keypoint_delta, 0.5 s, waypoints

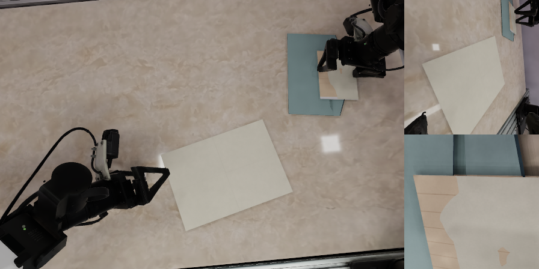R 318 721 345, -25 97 2, 97 25 -5, 95. L -116 645 80, 71 57 42, 64 -77 -4, 93. Camera 752, -2 97 25, 100 2 0

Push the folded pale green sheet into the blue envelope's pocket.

R516503496498501500508500501 L500500500503496500497503500
